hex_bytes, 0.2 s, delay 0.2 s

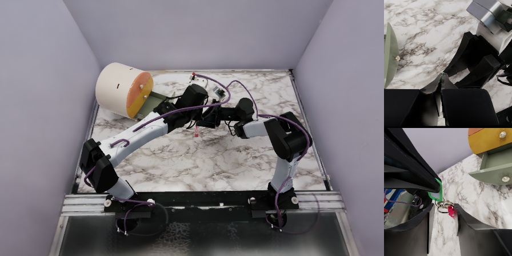R 30 763 476, -100 -8 0, -4 55 84, 36. L 25 706 491, 30 59 75, 95 -9 -31, 2. Camera 954, 0 87 50, 100 0 0

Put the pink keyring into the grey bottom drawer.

8047FF81C8657BD7EB9A8800800800800800800FFF
